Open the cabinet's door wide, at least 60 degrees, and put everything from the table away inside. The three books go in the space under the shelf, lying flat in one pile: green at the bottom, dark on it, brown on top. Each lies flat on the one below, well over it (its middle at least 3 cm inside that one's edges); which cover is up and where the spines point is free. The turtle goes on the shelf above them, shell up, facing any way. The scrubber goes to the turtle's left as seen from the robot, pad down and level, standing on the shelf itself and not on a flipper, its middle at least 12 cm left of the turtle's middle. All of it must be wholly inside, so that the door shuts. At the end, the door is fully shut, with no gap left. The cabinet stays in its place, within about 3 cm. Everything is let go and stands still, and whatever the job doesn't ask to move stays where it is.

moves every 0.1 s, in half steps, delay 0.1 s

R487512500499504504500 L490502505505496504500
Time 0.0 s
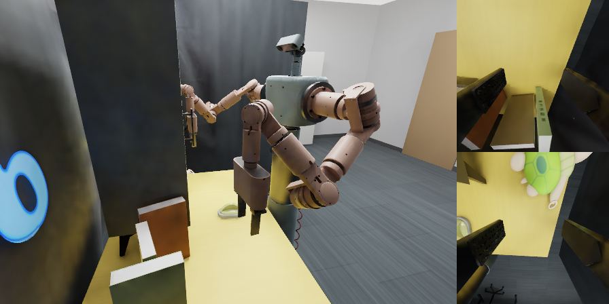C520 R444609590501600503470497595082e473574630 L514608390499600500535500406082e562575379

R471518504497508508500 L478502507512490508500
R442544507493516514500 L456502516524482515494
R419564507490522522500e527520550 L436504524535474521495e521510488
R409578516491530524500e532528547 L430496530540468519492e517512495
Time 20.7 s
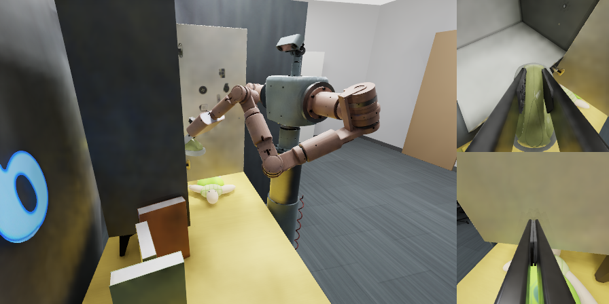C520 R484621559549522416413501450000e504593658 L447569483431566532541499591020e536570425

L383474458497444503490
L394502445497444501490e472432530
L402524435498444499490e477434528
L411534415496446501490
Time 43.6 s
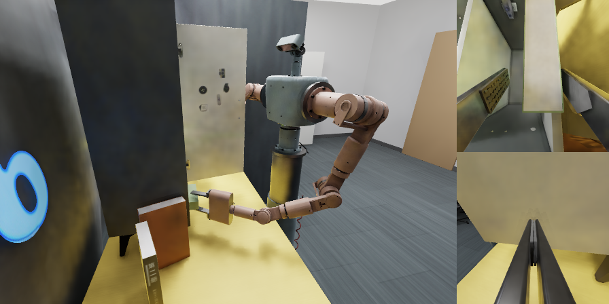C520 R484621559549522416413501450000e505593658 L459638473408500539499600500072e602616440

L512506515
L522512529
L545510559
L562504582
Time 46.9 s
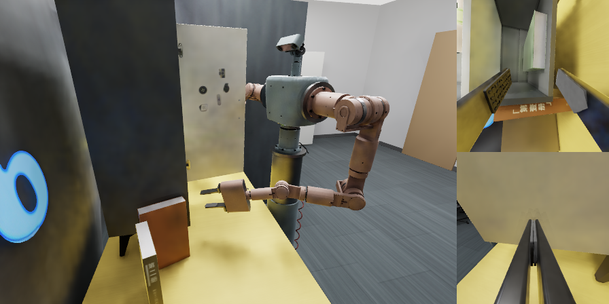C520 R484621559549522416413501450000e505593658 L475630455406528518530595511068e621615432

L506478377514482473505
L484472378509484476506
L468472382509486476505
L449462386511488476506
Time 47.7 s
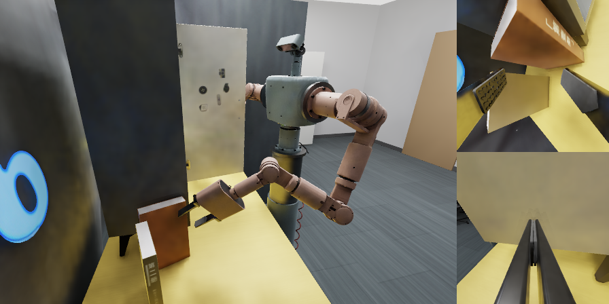C520 R484621559549522416413501450000e505593658 L460619409421561508559572535080e586605402

L429436400518492473500e362402440
L434432404522490474500e371390450
L441434411525490473500
L455442424523492478500
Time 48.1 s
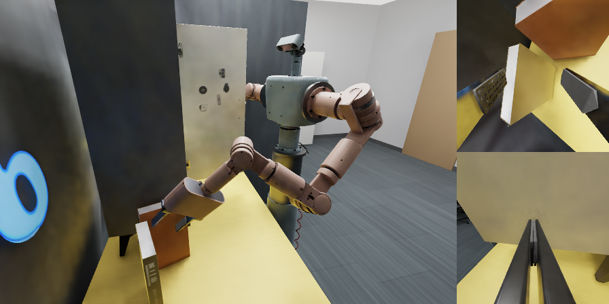C520 R484621559549522416413501450000e505593658 L448610389435575514570551550080e562585391

L466446435521492484500
L479462457515494488500
L488476474509496493500
L493486489
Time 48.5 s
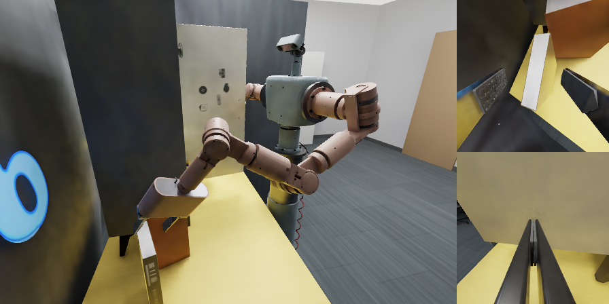C520 R484621559549522416413501450000e505593658 L443602379442579519572539558080e551569386

L499494497
hold
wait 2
L496512505
L493520508
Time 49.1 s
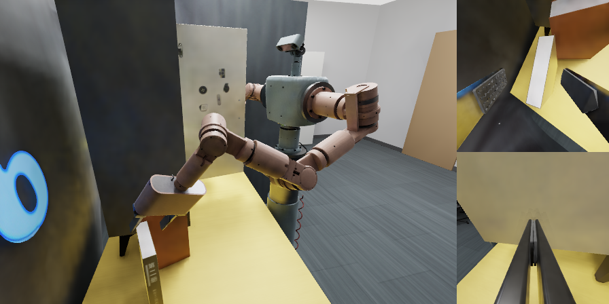C520 R484621559549522416413501450000e505593658 L442601378442579520572539558080e549567386

L487540512
L481556519502502501500
L481562519
L483556513
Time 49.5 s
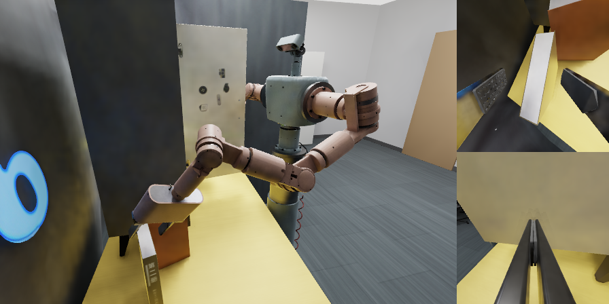C520 R484621559549522416413501450000e505593658 L439611382441578521572538558080e549569388

L488544509
L491534507
L492522504
L495514502
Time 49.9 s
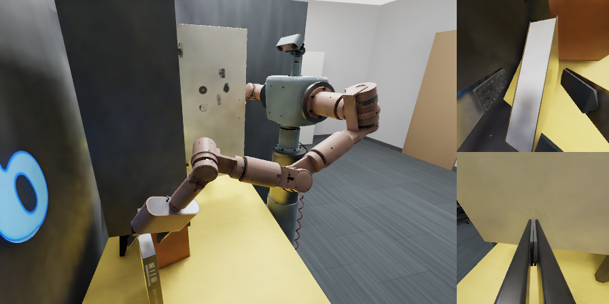C520 R484621559549522416413501450000e505593658 L437618383441578521572538558080e548571390

L504506506501502498493
L514500509503506497493
L527500514505510498485
L534498518506512496488
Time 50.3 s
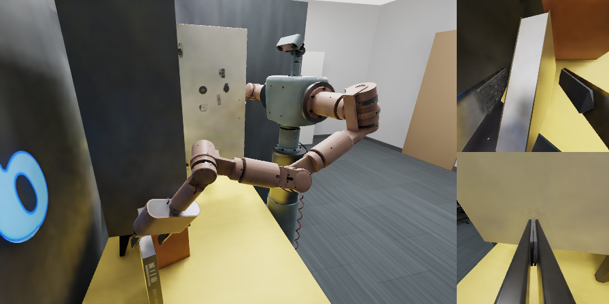C520 R484621559549522416413501450000e505593658 L439619385444579525575536556068e549571390

L538498518504514495485
L541502521505516493489
L540504519505514493487
L538506518502514494490
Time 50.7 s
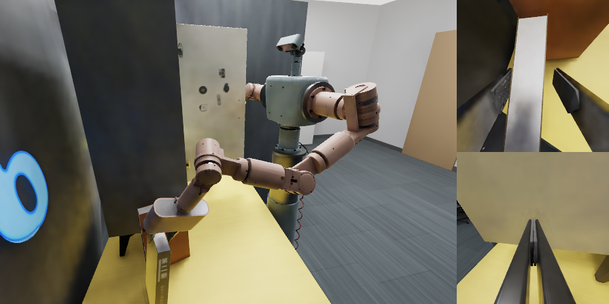C520 R484621559549522416413501450000e505593658 L447620389451581533582530548050e550572388

L529504515501510496492
L521504512501508496494
L511502506501504498460
L504500501501500498460
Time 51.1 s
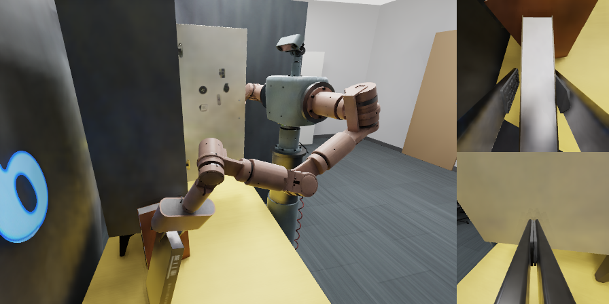C520 R484621559549522416413501450000e505593658 L452621392455582536586528543034e552573388

L503502499500500500467
L500500500500500500466
L500500500500500500466
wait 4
L504494499
L510488501
L533484503496506511490
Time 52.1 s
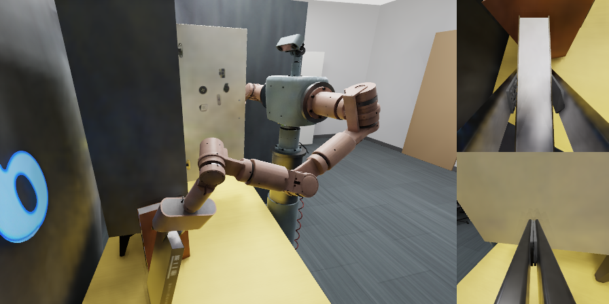C520 R484621559549522416413501450000e505593658 L454620392456582537586527543034e555576387

L554484502493510521490
L582502504485516535490
L609524505482520545490
L628544512483518543490
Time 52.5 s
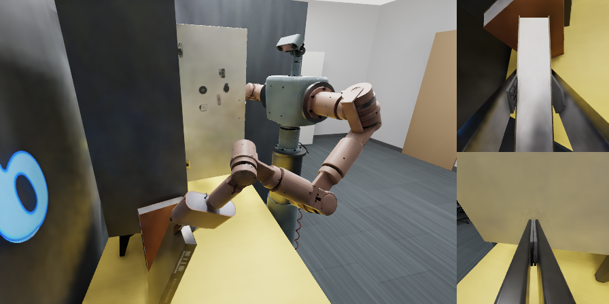C520 R484621559549522416413501450000e505593658 L468618393440572536580552529034e575591387

L631548519485516537490
L632550530489516532490
L629548537490514528490
L625548549492512523490
